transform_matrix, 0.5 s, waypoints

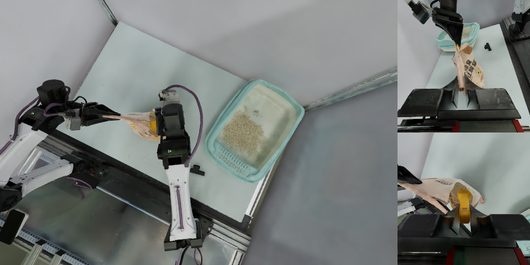R 354 1 254, 30 64 -71, 58 -71 -40, 21. L 295 168 266, 23 -96 -13, -91 -17 -38, 12. Camera 313 -176 907, 11 4 -99, 44 -90 1
right matrix: 0.756 0.583 0.298 0.354 0.294 -0.709 0.641 0.001 0.585 -0.397 -0.707 0.254; gripper: 0.021
left matrix: -0.339 -0.912 0.232 0.295 -0.210 -0.167 -0.963 0.168 0.917 -0.375 -0.134 0.266; gripper: 0.012

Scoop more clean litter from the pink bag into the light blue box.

right matrix: 0.756 0.597 0.269 0.349 0.315 -0.692 0.649 0.001 0.574 -0.406 -0.711 0.245; gripper: 0.000
left matrix: -0.313 -0.919 0.239 0.294 -0.221 -0.174 -0.960 0.169 0.923 -0.354 -0.149 0.261; gripper: 0.000
